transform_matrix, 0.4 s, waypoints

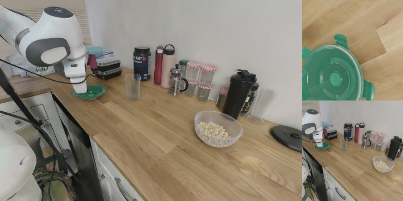R 329 297 114, 23 42 -88, -38 -79 -48, 30. Camera 83 -343 394, 65 58 -49, 68 -74 3
matrix: 0.896 -0.380 0.230 0.329 -0.444 -0.793 0.417 0.297 0.024 -0.476 -0.879 0.114; gripper: 0.030

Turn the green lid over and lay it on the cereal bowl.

matrix: 0.843 -0.445 0.302 0.304 -0.537 -0.693 0.481 0.354 -0.004 -0.568 -0.823 0.108
